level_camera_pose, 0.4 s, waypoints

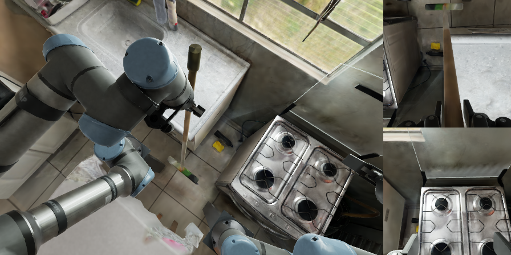R 437 481 25, 30 87 39, 80 -1 -61, 87. L -10 540 224, 17 97 17, -79 3 62, 30. Camera 1821, 0 96 27, 100 0 0
R609620256530587539580499439087 L498635306517597517421503562030

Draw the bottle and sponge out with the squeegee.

L524664299517597517421503562001
